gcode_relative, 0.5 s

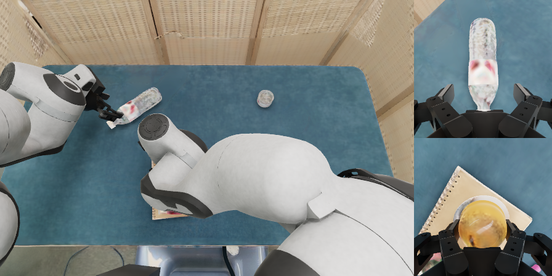R 421 128 42, -1 0 -100, 71 -71 -1, 60. L 596 350 118, 32 -32 -89, -71 -70 0, 85. Camera 214 -11 851, 37 4 -93, 10 -100 0

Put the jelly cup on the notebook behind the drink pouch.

T1 G91 G1 X-0.4 Y0.0 Z-1.1 A0.1 B-0.1 C0.1 S85.0
